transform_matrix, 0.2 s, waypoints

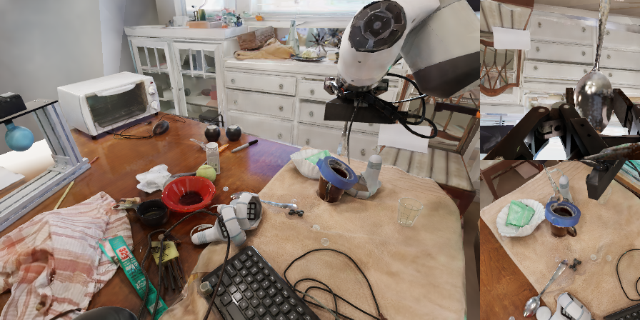R 489 -203 291, 18 -83 -53, 97 22 -2, 43. Camera 373 514 513, 47 -71 -53, -84 -53 -3
matrix: -0.139 0.974 0.176 0.489 0.517 0.224 -0.826 -0.203 -0.845 -0.024 -0.535 0.291; gripper: 0.043

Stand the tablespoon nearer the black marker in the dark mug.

matrix: -0.139 0.975 0.175 0.489 0.520 0.222 -0.825 -0.201 -0.843 -0.023 -0.538 0.277; gripper: 0.003
